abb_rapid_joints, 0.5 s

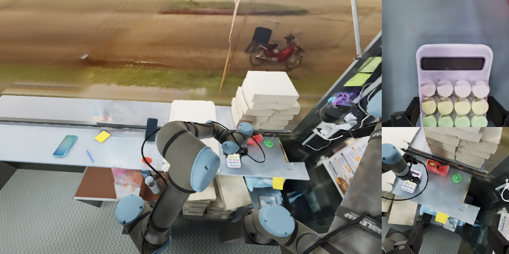R joints -121 -63 -91 -102 107 -51, 244 -518 512, 38 12 -92, 36 -93 3, 87. L joints -132 -124 -95 -52 90 -42, 388 -217 10, -1 0 -100, 1 -100 0, 88. Camera -116 40 948, 62 4 -78, 6 -100 0
T_ROB_R: MoveAbsJ [-121.5,-62.8,-90.8,-102.0,107.1,-51.4], vmax, fine, tool0;
T_ROB_R: g_MoveTo 87.3;
T_ROB_L: MoveAbsJ [-131.5,-124.5,-95.1,-52.2,89.5,-42.0], vmax, fine, tool0;
T_ROB_L: g_MoveTo 87.6;

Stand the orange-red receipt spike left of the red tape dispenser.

T_ROB_L: MoveAbsJ [-131.5,-120.9,-93.4,-57.6,89.5,-42.0], vmax, fine, tool0;
